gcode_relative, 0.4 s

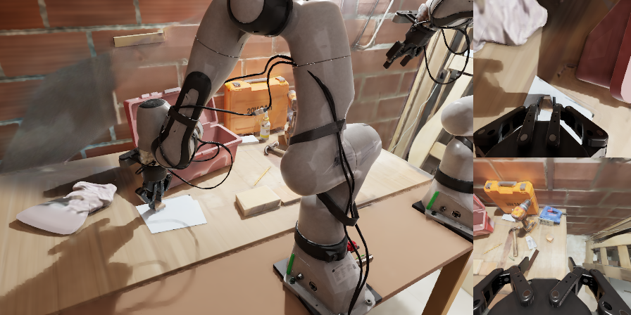R 353 -337 384, 48 1 -87, -1 -100 -1, 90. L 436 573 24, 14 7 -99, 47 -88 1, 27. Camera -408 725 633, 78 -41 -48, -47 -88 0

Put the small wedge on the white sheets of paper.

T2 G91 G1 X0.7 Y0.4 Z-0.2 A0.0 B0.0 C0.0 S41.3
